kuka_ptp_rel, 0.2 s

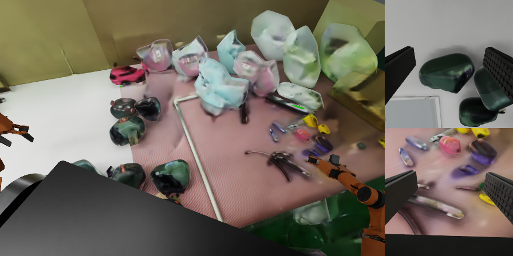R joints 112 -78 -86 -77 17 52 -10, 625 -390 164, 75 1 -66, 1 -100 0, 73. L joints -73 -45 42 -102 -47 112 -10, 202 823 270, 5 5 -100, 58 -82 -1, 73. Torso joints 20. Base. Head 20 53. Camera 56 21 910, 57 20 -80, 34 -94 0

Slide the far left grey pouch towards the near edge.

END
